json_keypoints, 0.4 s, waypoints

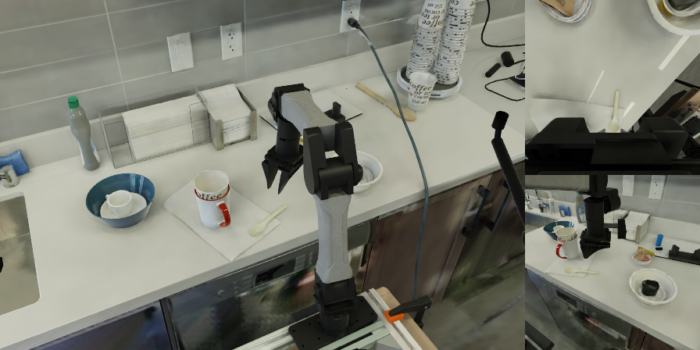R 330 -18 99, 2 5 -100, -87 -48 -5, 29. Camera -475 401 921, 68 -33 -65, -44 -90 -1
{"arm": {"points": [327.4, -23.4, 219.2, 351.6, -5.7, 100.4, 309.0, -29.3, 98.2]}}

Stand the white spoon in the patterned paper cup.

{"arm": {"points": [339.2, -49.8, 143.4, 358.3, -30.5, 24.0, 313.5, -51.6, 23.6]}}
